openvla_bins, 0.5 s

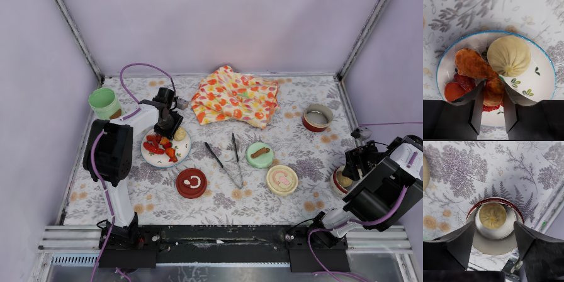R 490 96 919, -28 1 96, 90 -36 26, 64. L -170 -21 1057, 13 18 97, 88 43 -20, 26. Camera 937, -2 -52 -86

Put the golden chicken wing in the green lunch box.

80 104 112 167 135 117 188 113 95 90 135 121 105 0
